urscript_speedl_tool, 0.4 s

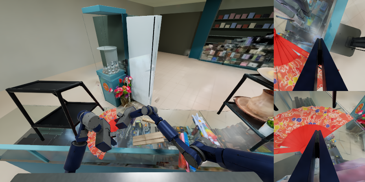R -159 606 453, -68 68 28, 38 0 93, 0. L -146 624 292, 30 95 5, 28 -4 -96, 0. Base. Camera 658, 0 58 82, 100 0 0

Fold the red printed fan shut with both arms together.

speedl(in_tool([-0.010, 0.002, 0.010, -0.01, -0.01, -0.01]), a=5) # right
rq_move(255) # right
speedl(in_tool([-0.010, -0.003, 0.014, -0.01, -0.01, 0.03]), a=5) # left
rq_move(255) # left
set_base([0.000, 0.000, 0.000])
